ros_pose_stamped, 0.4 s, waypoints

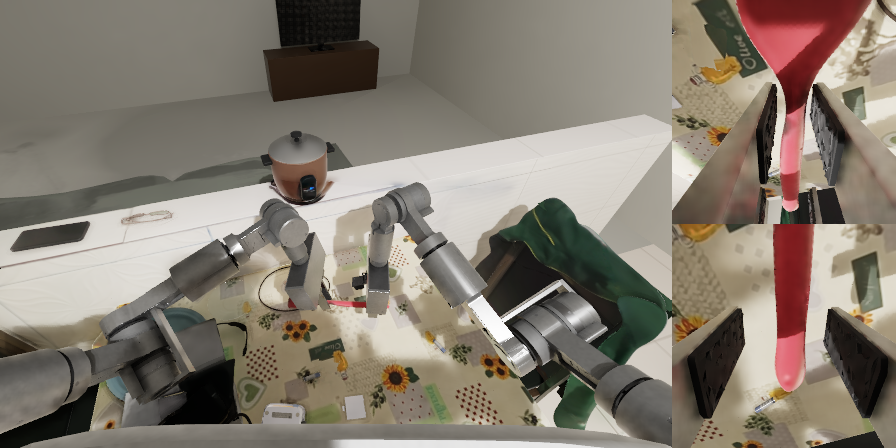R 518 -83 140, 0 0 -100, 100 -8 0, 45. L 534 39 134, -2 -29 -96, 100 -10 1, 19. Base. Camera 60 2 850, 73 1 -68, 0 -100 -1
right_pose: {position: {x: 0.5185, y: -0.0826, z: 0.1402}, orientation: {x: -0.734, y: -0.680, z: -0.002, w: 0.001}}
right_gripper: {position: 0.0449}
left_pose: {position: {x: 0.5337, y: 0.0390, z: 0.1342}, orientation: {x: 0.733, y: 0.664, z: -0.105, w: 0.104}}
left_gripper: {position: 0.0191}
base: {forward: 0.0000, left: 0.0000, turn_left: 0.000}

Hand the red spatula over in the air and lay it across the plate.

right_pose: {position: {x: 0.5179, y: -0.1106, z: 0.2369}, orientation: {x: -0.734, y: -0.680, z: -0.006, w: 0.000}}
right_gripper: {position: 0.0448}
left_pose: {position: {x: 0.5433, y: 0.1071, z: 0.2050}, orientation: {x: 0.732, y: 0.666, z: -0.102, w: 0.104}}
left_gripper: {position: 0.0000}
